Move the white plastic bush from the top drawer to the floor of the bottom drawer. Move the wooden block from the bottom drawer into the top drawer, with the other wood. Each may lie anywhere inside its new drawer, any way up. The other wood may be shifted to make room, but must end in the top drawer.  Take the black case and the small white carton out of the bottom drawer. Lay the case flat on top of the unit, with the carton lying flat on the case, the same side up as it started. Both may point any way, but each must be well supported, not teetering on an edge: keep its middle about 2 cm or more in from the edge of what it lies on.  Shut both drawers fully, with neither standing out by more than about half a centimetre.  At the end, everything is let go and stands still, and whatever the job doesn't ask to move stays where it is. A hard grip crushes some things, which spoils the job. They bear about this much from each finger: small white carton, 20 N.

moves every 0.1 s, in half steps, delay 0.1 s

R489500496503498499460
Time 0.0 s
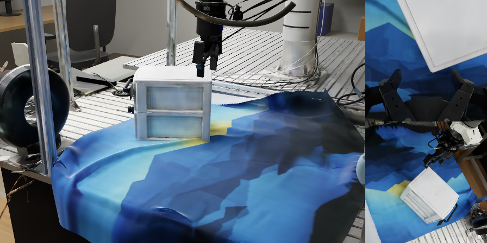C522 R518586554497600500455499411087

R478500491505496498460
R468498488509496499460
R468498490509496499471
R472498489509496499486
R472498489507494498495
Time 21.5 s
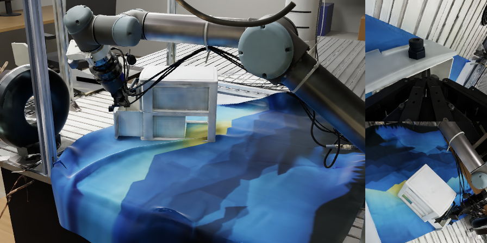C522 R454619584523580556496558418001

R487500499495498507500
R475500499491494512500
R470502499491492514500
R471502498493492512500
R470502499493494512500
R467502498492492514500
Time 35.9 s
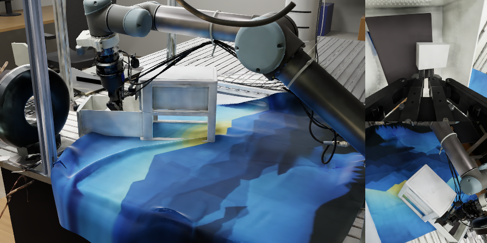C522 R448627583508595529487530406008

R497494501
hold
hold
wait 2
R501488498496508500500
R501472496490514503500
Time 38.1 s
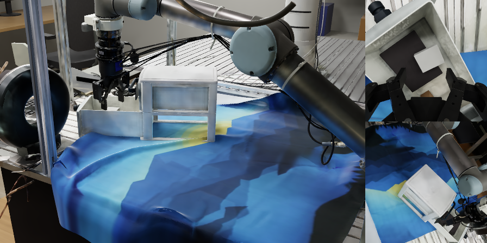C522 R443620582497599513439508421073

R493496502498512506500
R494500500496512505500
R494498500498510506500
R494494500498510506500
R496500500498510506500
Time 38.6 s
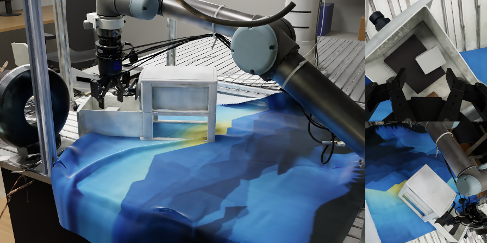C522 R441620582494599511431504427073

R494494500498512506500
R494494500498512506500
R494494500498512506500
R496496500498508506500
R498496499
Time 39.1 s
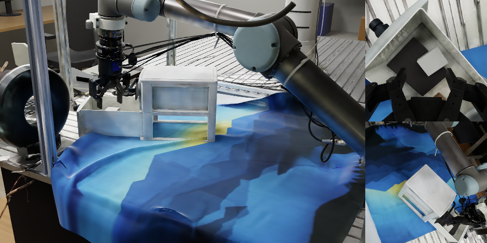C522 R440620582491599510426500433073

R498494499
R498494499
R498494499
hold
hold
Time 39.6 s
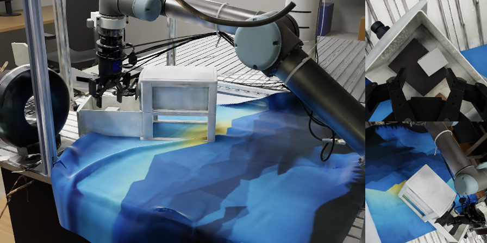C522 R440619582491599510425500433073

R502506507
R502512511502502501500
R502516516
R502514516504504501500
R501506515
R504510512
R502506511501502503500
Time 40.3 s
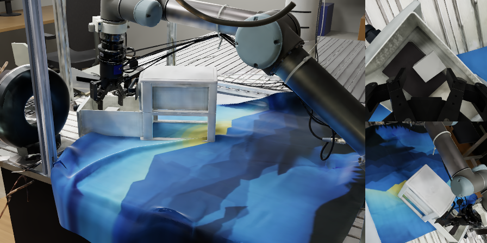C522 R440623585490599512424500435073

R503506510
R501502509
R500504504
R499504504
R499506502
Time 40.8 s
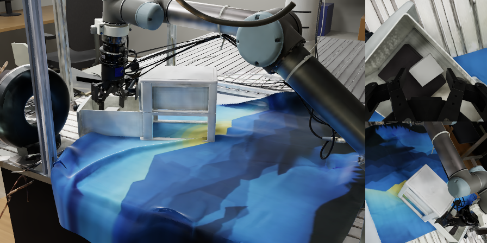C522 R441625587489599512424500435073

R499504502
R500506500
R499502502
hold
R499500502
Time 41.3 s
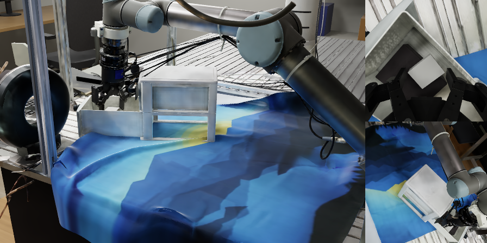C522 R441626587490599512424500435073

R499502502
R500504500
hold
R500502500
R499500502
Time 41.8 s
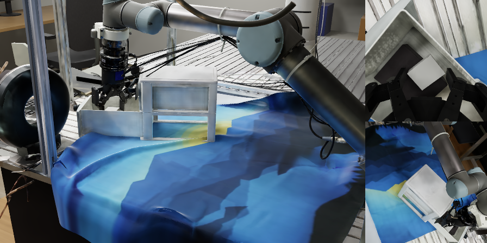C522 R441628587490599512424500435073

R499502502
R499502502
R500504500
R500500500502500501491
R500498500502500501491
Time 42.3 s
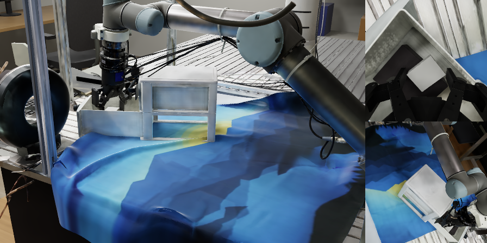C522 R441629587489599512424500435072

R499496502502500501492
hold
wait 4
R501472498
R500444496
R501414496
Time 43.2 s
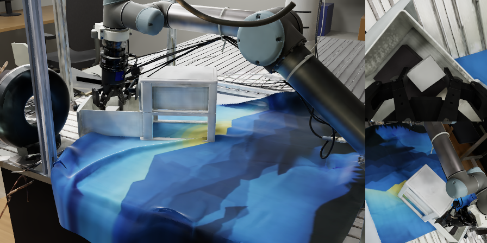C522 R441624587489599513424500435064

R503408497499498502500
R513400499501490503500
R520394499503484503500
R533378502505476504500
R540378500505472504500
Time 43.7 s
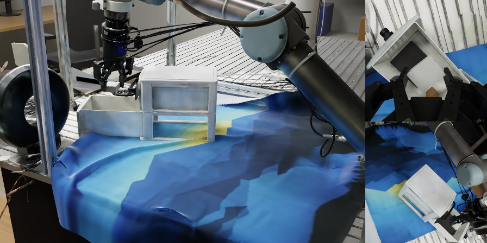C522 R444600586486598514430500429064

R554396504502464501500
R562414505499460497500
R554448505497466497500
R539466504498476499500
R529484502498484499500
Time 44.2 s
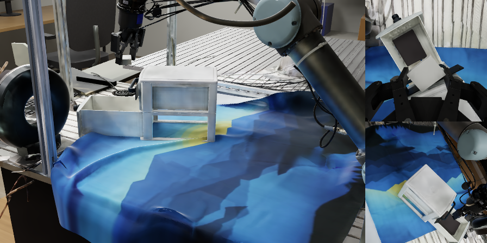C522 R456582587483598509452500412064

R530484505499484497500
R529484502499484497500
R521488502498488499500
R523490502498490499500
R527496502498488499500
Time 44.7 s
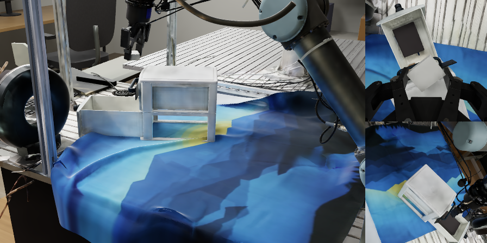C522 R461580587484598507462500408064

R533496502500484500500
R533496502500484500500
R533494504500484500500
R526496504500488500500
R527500502500488500500
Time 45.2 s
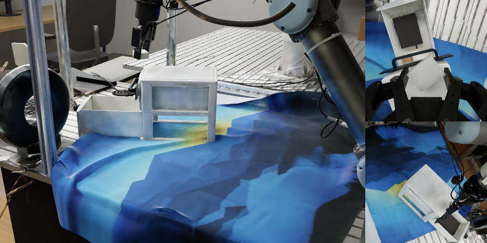C522 R469579588483599505473500404064

R527502502500488500500
R532502501500486500500
R529502502500486500500
R527502502500486500500
R523502502500488500500
